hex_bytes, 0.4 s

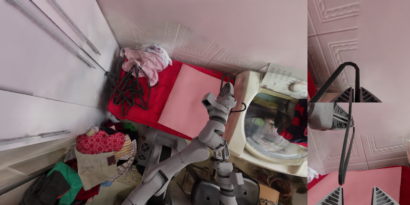R 384 709 -125, 2 14 99, 97 25 -6, 39. L 397 610 181, 51 36 78, 32 -92 22, 7. Camera 876, -1 99 14, 100 1 0

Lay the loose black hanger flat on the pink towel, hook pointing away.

800800800800800800AAF76B8198097F8805788FFF
